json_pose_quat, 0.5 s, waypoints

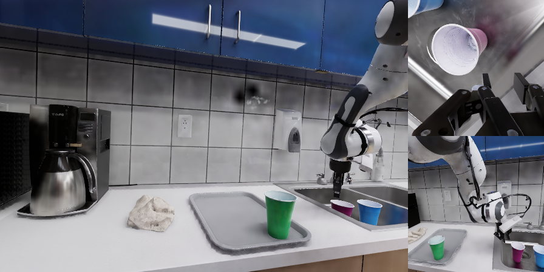R 589 -357 61, 21 -25 -95, -56 76 -32, 34. Camera -61 439 311, 96 -28 -4, -27 -96 5
{"arm": {"position": [0.589, -0.357, 0.061], "rotation": [0.060, -0.309, 0.937, -0.152], "gripper": 0.034}}

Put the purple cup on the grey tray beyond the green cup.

{"arm": {"position": [0.593, -0.396, 0.038], "rotation": [0.061, -0.328, 0.927, -0.172]}}
